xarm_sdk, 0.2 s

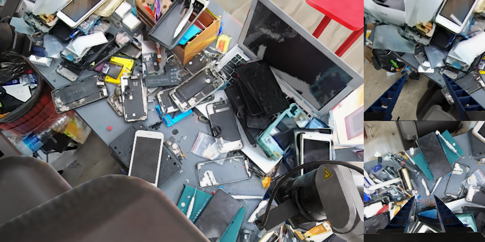R 328 -135 88, -27 9 -96, 26 97 2, 49. L 166 613 77, 25 18 -95, 58 -82 0, 93. Camera 144 -13 912, 21 21 -95, 71 -70 0
right.set_servo_cartesian([327.5, -135.4, 88.2, 178.6, -16.3, 165.6])
right.set_gripper_position(414)
left.set_servo_cartesian([165.8, 612.9, 76.5, -179.9, -18.1, 35.1])
left.set_gripper_position(779)

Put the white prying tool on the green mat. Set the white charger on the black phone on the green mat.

right.set_servo_cartesian([323.6, -128.8, 81.7, 178.8, -15.2, 169.8])
right.set_gripper_position(407)
left.set_gripper_position(775)
